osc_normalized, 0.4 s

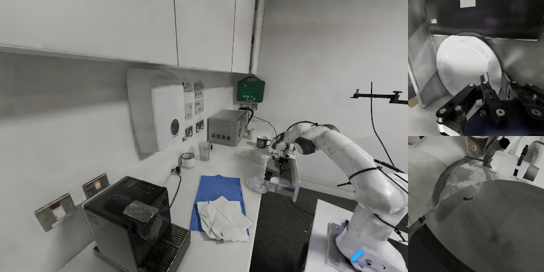R 426 -445 -176, -11 42 -90, 18 -88 -43, 27. Camera 228 782 606, 60 -71 -36, -76 -65 0

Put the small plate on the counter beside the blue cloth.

[-0.007, 0.025, 0.169, 0.000, 0.000, 0.000, 0.38]
